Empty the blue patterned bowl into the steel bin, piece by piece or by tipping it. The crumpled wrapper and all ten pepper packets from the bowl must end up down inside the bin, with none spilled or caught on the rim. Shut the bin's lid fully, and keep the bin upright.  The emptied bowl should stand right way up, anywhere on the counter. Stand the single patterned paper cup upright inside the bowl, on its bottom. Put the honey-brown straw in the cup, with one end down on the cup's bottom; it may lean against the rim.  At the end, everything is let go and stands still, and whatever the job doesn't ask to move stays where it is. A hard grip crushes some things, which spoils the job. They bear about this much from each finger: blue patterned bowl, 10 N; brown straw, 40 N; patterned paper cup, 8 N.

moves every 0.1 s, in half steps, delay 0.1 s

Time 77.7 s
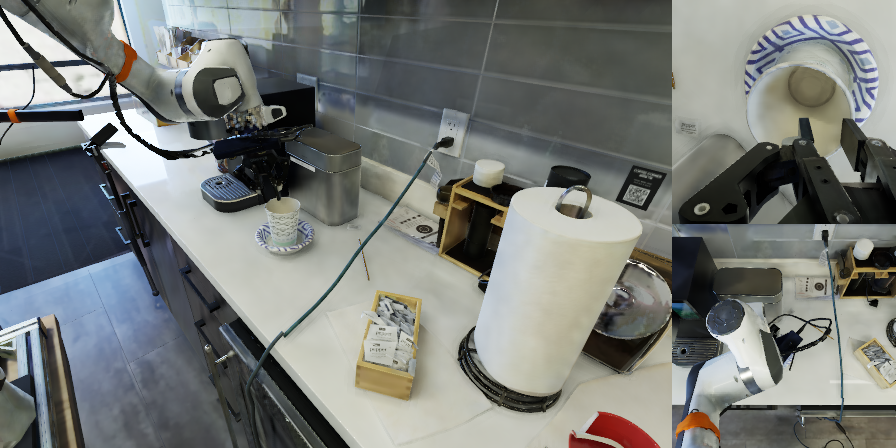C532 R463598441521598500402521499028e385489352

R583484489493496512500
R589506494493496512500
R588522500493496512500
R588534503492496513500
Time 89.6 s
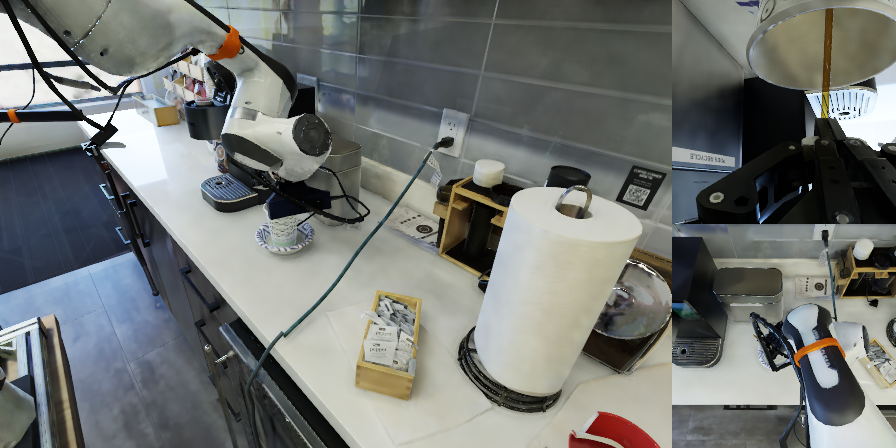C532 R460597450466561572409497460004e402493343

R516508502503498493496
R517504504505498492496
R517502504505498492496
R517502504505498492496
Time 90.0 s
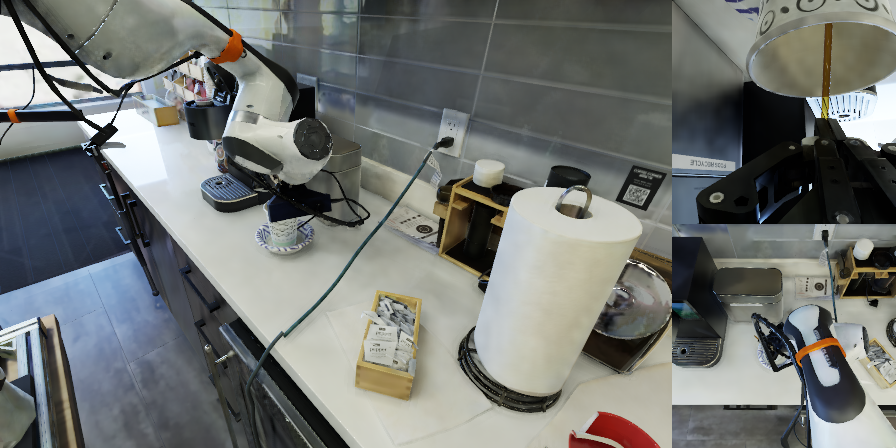C532 R460598450466561572409497460004e402494343

R514502503504498495496
R510502505
R509500506
R506498506
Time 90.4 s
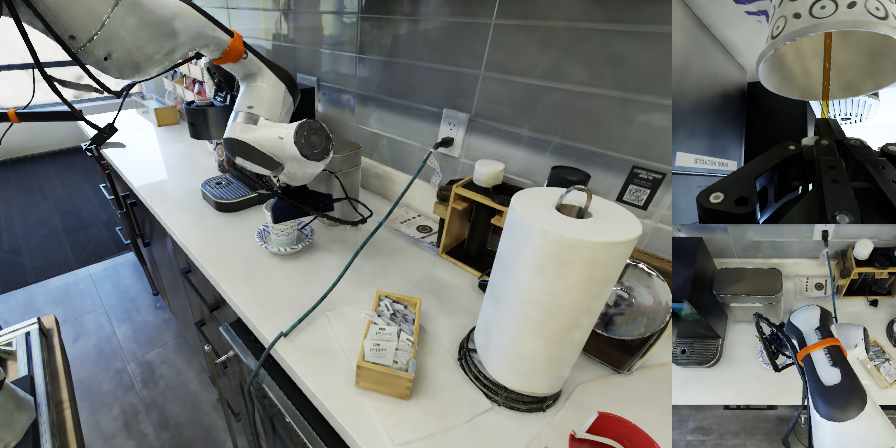C532 R462599450467561572409500459004e403494343

R503498505
R502498503
hold
hold
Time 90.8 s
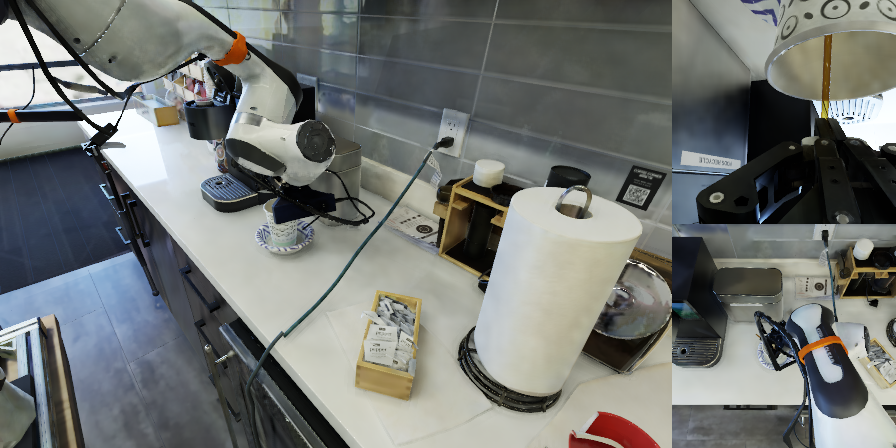C532 R463598451467560573409500459004e403494343

hold
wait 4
R497500499500500500518
R497500499500500500518
R497500499500500500517
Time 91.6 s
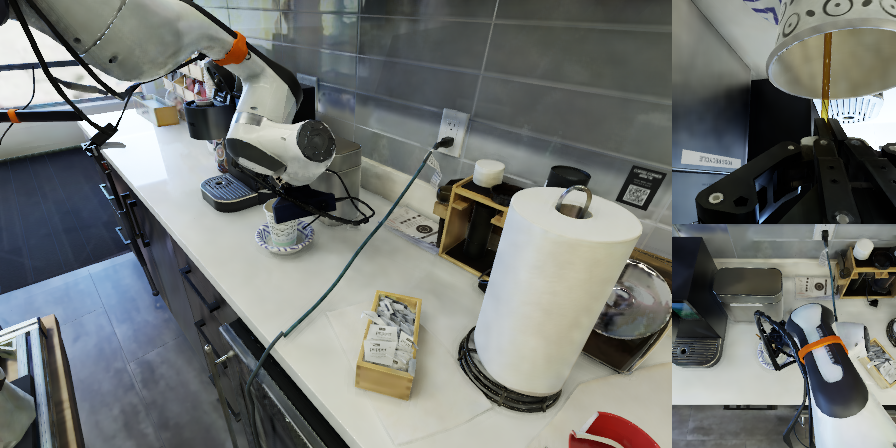C532 R462598451467560573409500459018e403495343

R499500498500500500508
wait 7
R504478483
R511454469
R517430456
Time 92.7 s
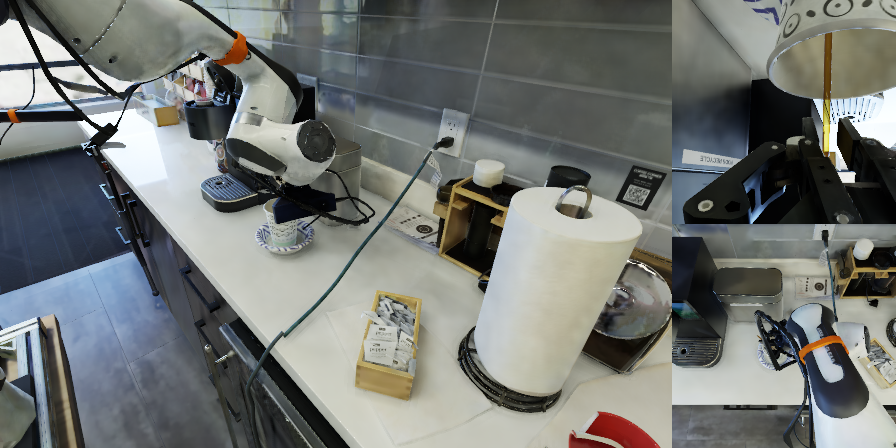C532 R463598450468560573409501459022e403494343

R517412446
R506400432
R496396421
R485394412492498503500
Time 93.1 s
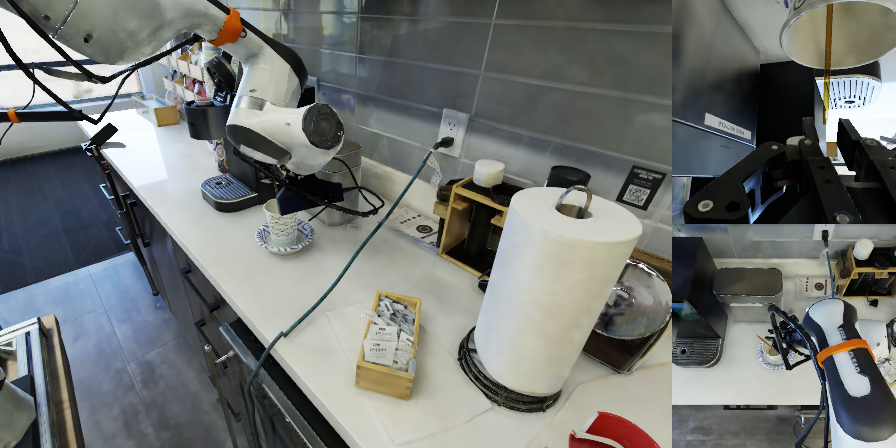C532 R467585443468558575409503460022e397490339

R474396402492498503500
R471428423489498502500
R472458446489498502500
R475486469489498502500
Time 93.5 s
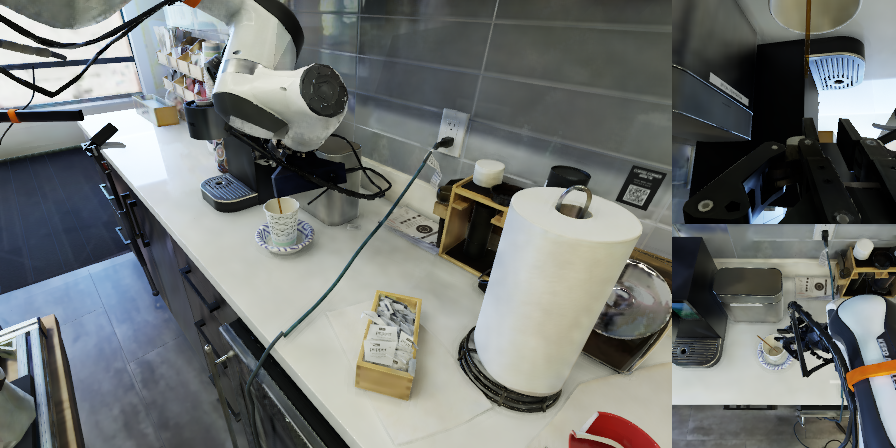C532 R467571434469558575409503460022e390486336

R478502481491498504500
R482506483493498504500
R486504485493498504500
R490500488495498503500
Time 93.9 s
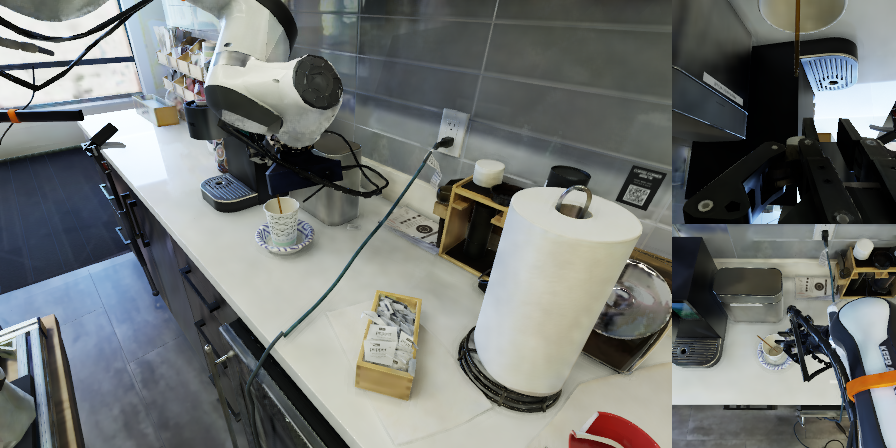C532 R465572432468559574409501459022e387485336

R493496490
R497494495
R497496499
hold
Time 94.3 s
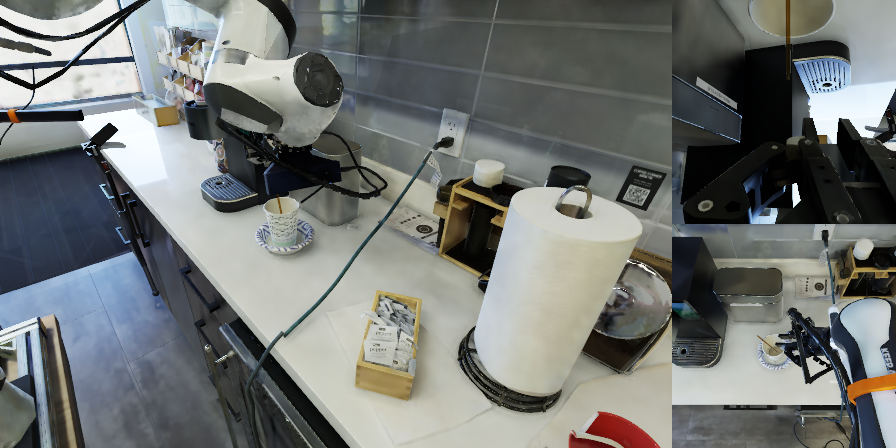C532 R464571431467560573409500459022e386485335

hold
hold
hold
hold
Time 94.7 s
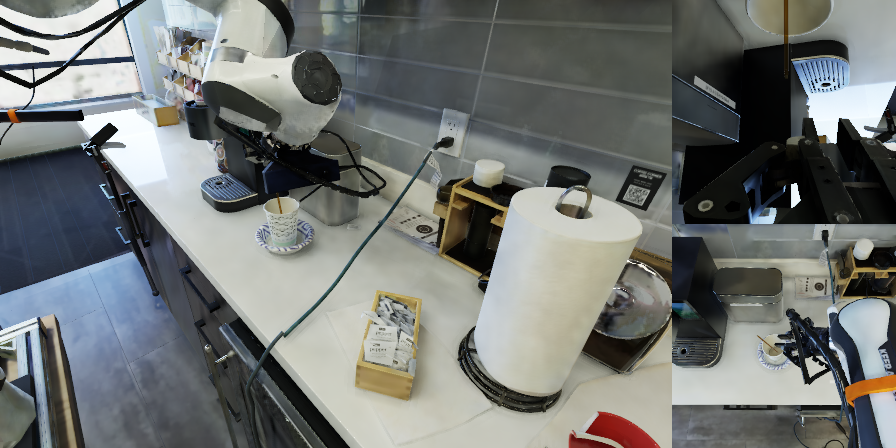C532 R464571431467560573409500459022e386485336

hold
hold
hold
hold
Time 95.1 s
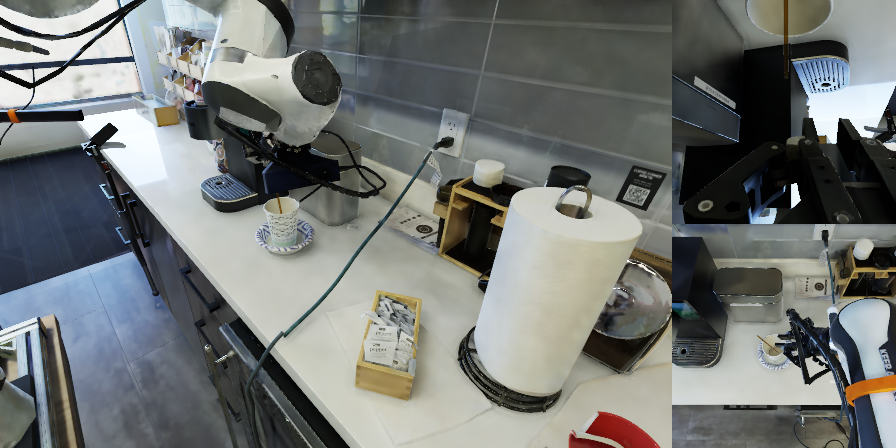C532 R464571431467560573409500459022e386485336

hold
hold
hold
hold
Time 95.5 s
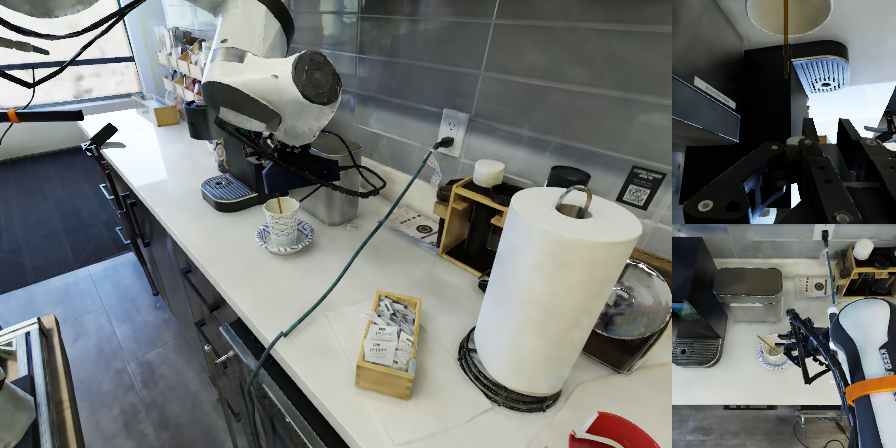C532 R464571431467560573409500459022e386485336

hold
hold
hold
hold
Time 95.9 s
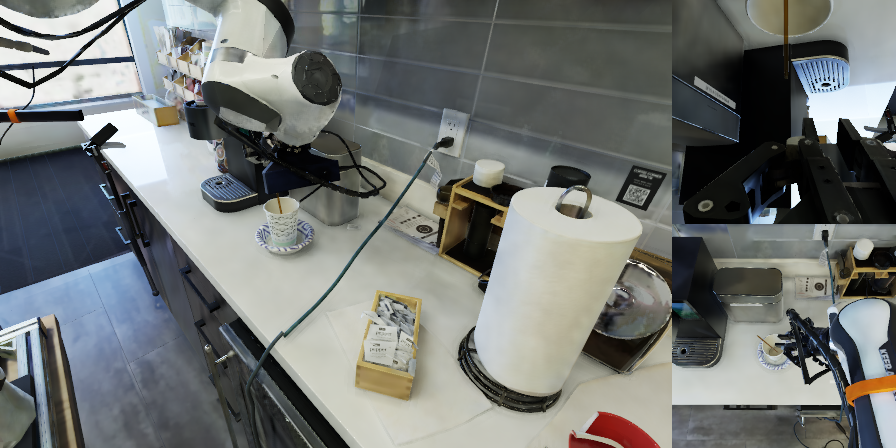C532 R464571431467560573409500459022e386485336

done
